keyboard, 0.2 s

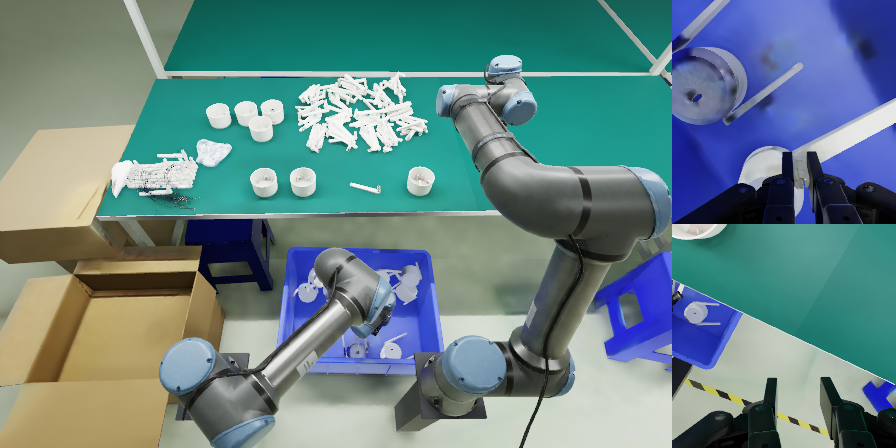R 472 825 809, 14 98 -12, 86 -6 50, 31. L 192 1554 533, 0 100 0, 50 0 87, 11. Camera 1726, 1 82 57, 100 -1 0

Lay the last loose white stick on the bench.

R> x1 L> a13 r55 w7 x11
